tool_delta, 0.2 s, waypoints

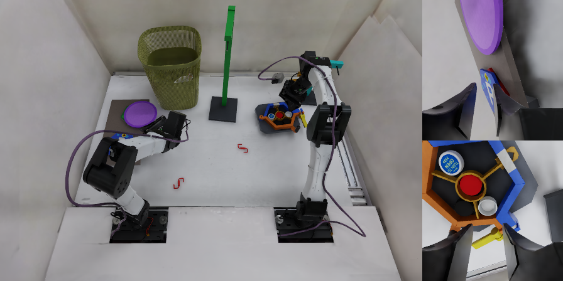R 358 839 663, -26 96 13, 46 0 89, 39. L -271 838 531, -59 47 66, 36 88 -30, 20. Camera 943, 0 87 50, 100 0 0

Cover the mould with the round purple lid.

R500500500500500500501 L522500505527495505506
